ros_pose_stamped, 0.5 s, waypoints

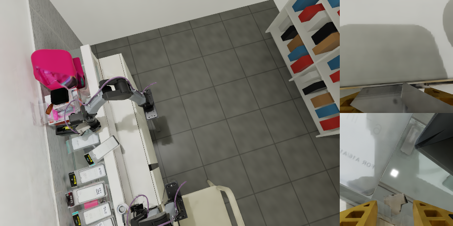R 372 -257 221, 26 15 -96, 48 -88 -1, 32. L 278 311 158, 70 -7 -71, -7 -100 3, 44. Camera -32 80 1418, -7 -23 -97, -96 29 0
right_pose: {position: {x: 0.3720, y: -0.2573, z: 0.2212}, orientation: {x: -0.959, y: -0.242, z: -0.143, w: 0.039}}
right_gripper: {position: 0.0321}
left_pose: {position: {x: 0.2781, y: 0.3112, z: 0.1582}, orientation: {x: 0.925, y: -0.027, z: 0.379, w: 0.027}}
left_gripper: {position: 0.0442}

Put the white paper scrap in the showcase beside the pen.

right_pose: {position: {x: 0.3739, y: -0.2564, z: 0.2154}, orientation: {x: -0.958, y: -0.243, z: -0.146, w: 0.039}}
right_gripper: {position: 0.0307}
left_pose: {position: {x: 0.2797, y: 0.3168, z: 0.1622}, orientation: {x: 0.925, y: -0.019, z: 0.379, w: 0.009}}
left_gripper: {position: 0.0405}
